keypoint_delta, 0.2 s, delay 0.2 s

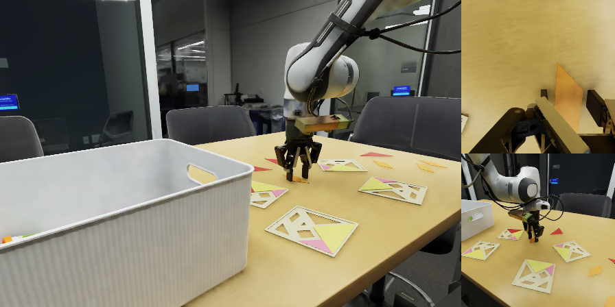R 184 262 726, 0 100 1, -93 0 -36, 47. Camera 273, 0 26 97, 100 2 0

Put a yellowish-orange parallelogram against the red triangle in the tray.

R497501501457500481545500515
